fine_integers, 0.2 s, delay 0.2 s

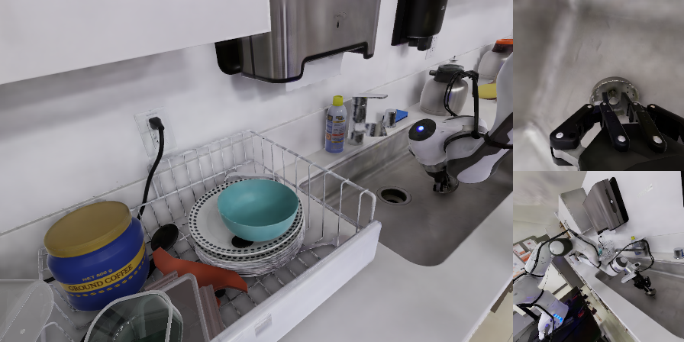R 582 -355 -104, -9 -62 -78, -36 75 -55, 27. Camera 294 617 519, 70 -47 -54, -60 -80 -9
58198,-35480,-10428,4672,-27410,9310,2730

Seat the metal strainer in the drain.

58243,-35665,-10451,4768,-27392,9143,0
